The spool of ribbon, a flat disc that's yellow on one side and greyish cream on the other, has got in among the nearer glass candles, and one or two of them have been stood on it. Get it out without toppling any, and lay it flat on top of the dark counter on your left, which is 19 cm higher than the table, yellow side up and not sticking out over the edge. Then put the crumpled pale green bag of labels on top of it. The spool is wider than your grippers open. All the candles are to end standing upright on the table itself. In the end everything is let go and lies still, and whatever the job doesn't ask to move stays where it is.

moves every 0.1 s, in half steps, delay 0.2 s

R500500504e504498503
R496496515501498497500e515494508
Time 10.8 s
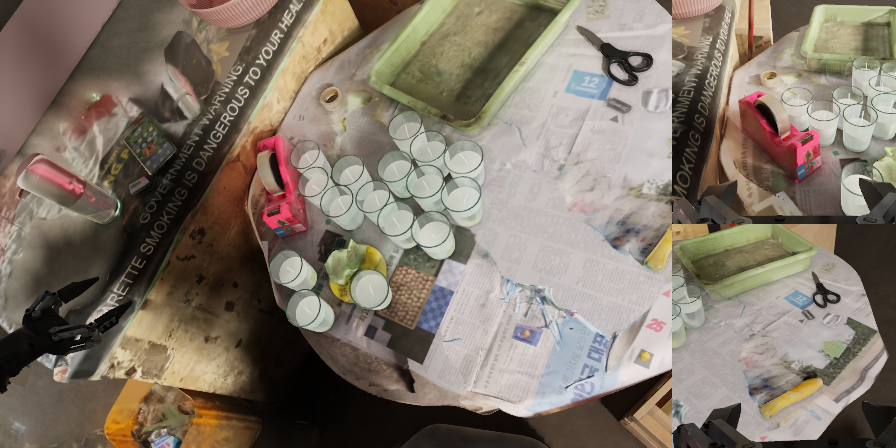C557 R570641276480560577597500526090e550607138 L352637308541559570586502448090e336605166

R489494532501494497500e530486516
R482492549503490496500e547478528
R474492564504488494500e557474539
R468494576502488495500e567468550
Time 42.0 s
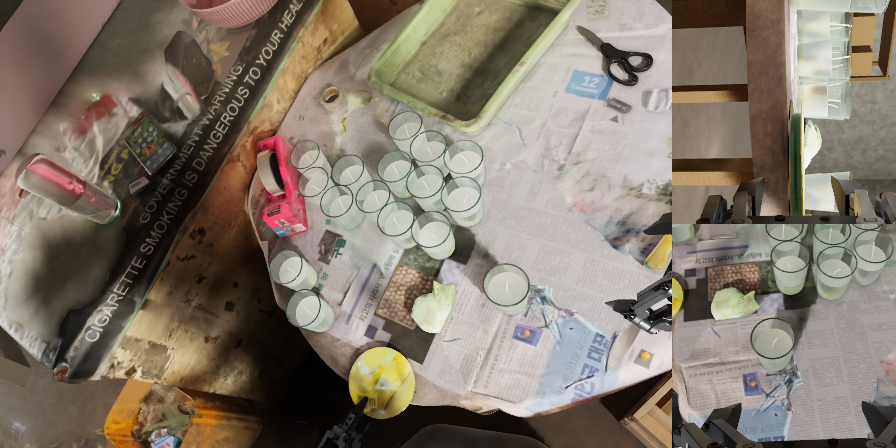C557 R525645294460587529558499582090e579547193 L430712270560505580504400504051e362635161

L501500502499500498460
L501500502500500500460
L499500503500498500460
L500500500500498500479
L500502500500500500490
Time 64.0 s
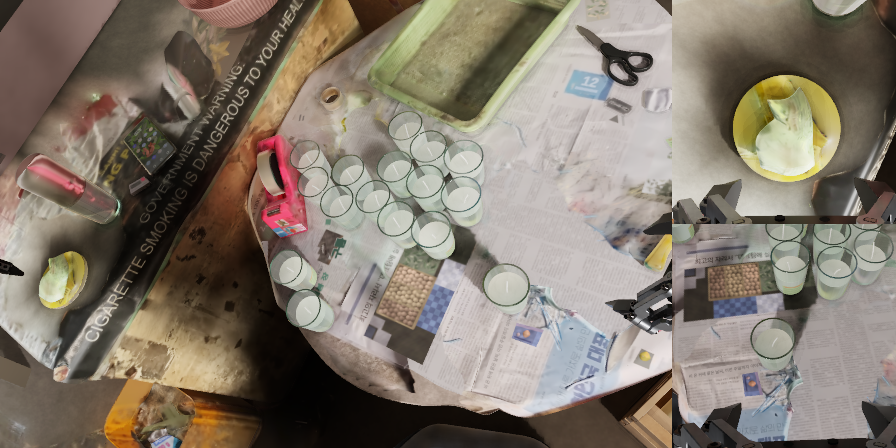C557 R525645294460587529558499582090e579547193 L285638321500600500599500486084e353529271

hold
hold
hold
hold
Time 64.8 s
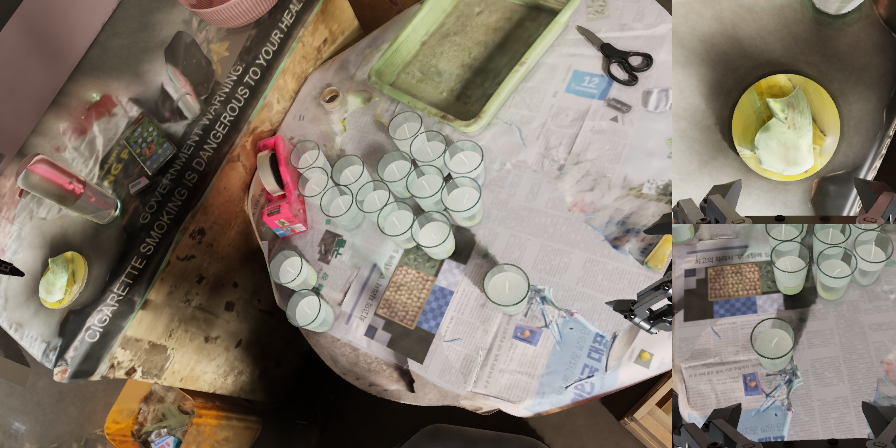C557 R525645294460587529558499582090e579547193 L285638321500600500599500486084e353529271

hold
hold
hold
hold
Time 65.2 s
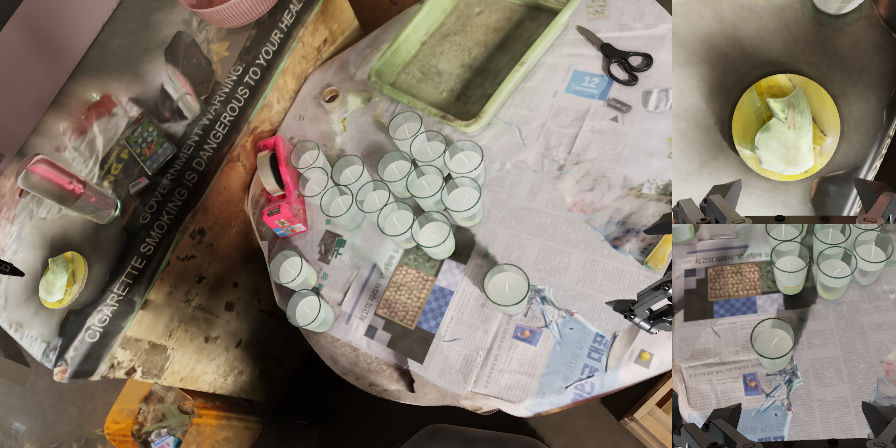C557 R525645294460587529558499582090e579547193 L285638321500600500599500486084e353529271

done
